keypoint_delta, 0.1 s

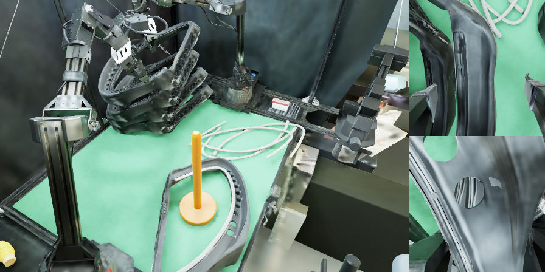R -212 426 993, -7 97 23, -42 -24 87, 53. L -187 399 717, 52 83 21, 34 2 -94, 76. Camera 723, 0 68 73, 100 -1 0

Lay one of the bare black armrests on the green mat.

R502495495478490533512509462 L505489492500500503502497504
